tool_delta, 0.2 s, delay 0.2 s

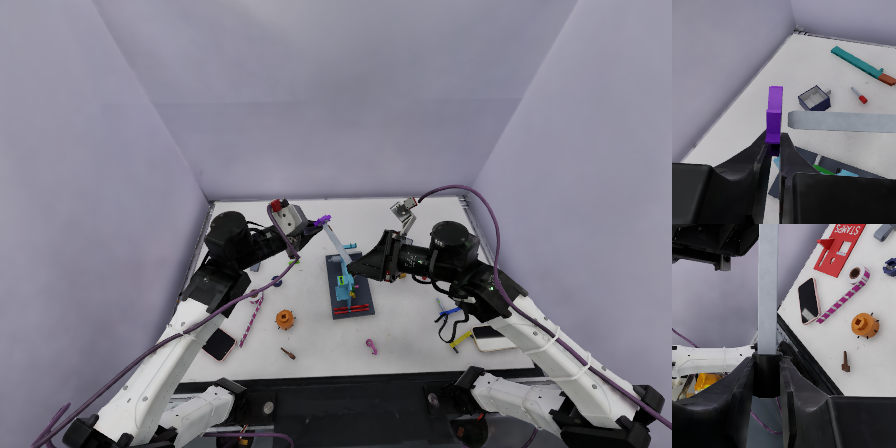R 41 493 274, -91 21 36, 38 78 50, 20. L -43 473 364, 84 4 54, 51 27 -82, 8. Camera 878, 0 79 62, 100 0 0

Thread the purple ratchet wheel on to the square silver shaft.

R500500500500500500487 L502504502500500500492
